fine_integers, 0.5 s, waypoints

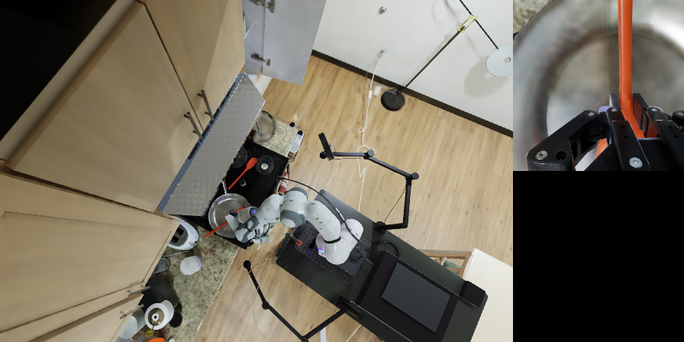R 601 226 114, 37 32 -87, 88 -41 23, 21. Camera 377 250 1961, 14 -22 -97, -83 -55 0
60148,22644,11434,-24769,-16691,-7765,2079

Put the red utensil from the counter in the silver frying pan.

60088,22661,11724,-24691,-16727,-7749,10
